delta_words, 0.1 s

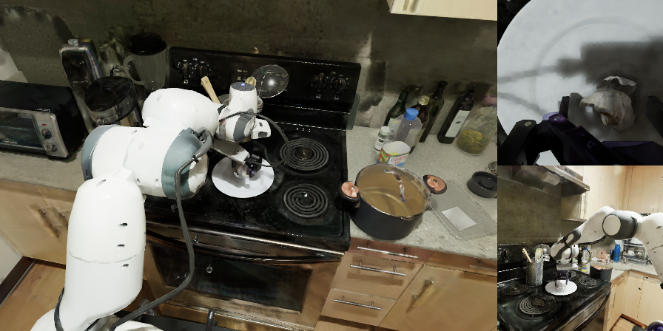R -15 803 817, 0 100 0, -80 0 60, 76. Camera 877, 0 69 73, 100 -1 0

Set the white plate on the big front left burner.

R left 1 up 34 near 1 tipaway 0 close 1
